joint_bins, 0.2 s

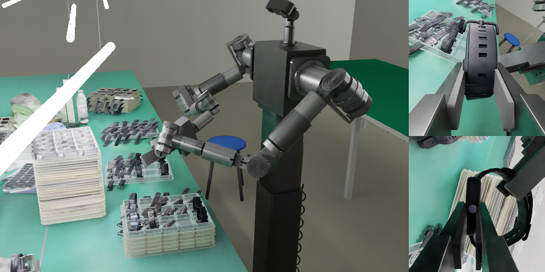R joints 150 -77 -157 -111 9 84 -37, 509 -65 196, 85 27 -45, 39 26 89, 6. L joints -131 -97 123 -65 -77 75 41, 539 -28 215, -16 -90 -41, -91 -2 41, 19. Camera 936 1619 903, -32 -88 -34, -94 34 0

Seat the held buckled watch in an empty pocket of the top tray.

128 128 128 128 128 128 128 9 128 128 128 128 128 128 128 39
